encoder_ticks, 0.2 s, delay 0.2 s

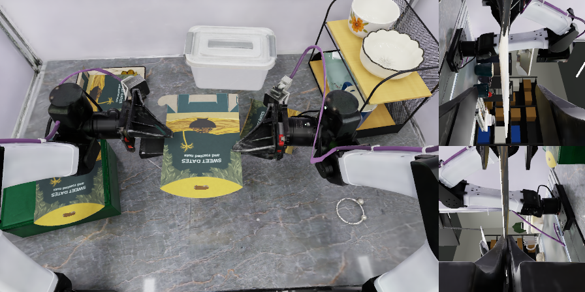R joints 16 101 42 56 -71 88, 278 -44 210, 4 100 0, -1 0 -100, 2. L joints -7 102 43 56 82 -88, 291 95 210, 1 -100 0, 2 0 100, 56. Camera -2 -8 707, 49 1 -87, 0 -100 -1
2232,3194,2522,2685,1239,3046,2,1965,3206,2538,2683,2981,1052,56

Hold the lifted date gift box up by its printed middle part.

2232,3194,2522,2684,1239,3046,0,1965,3199,2532,2668,2979,1065,56
